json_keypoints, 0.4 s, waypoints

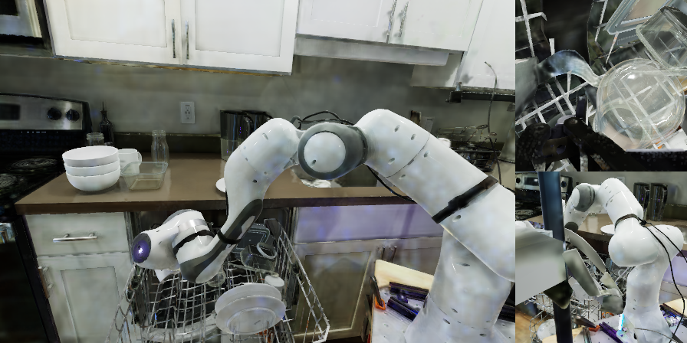R 657 -41 -197, -1 -78 -63, -98 -11 15, 73. Camera 224 551 390, 40 -86 -33, -90 -44 6
{"arm": {"points": [658.1, 52.0, -121.5, 702.9, -36.4, -203.5, 611.4, -46.6, -189.8]}}

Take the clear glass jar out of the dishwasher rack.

{"arm": {"points": [658.3, 51.5, -121.4, 678.0, -39.7, -199.7, 636.3, -44.3, -193.4]}}
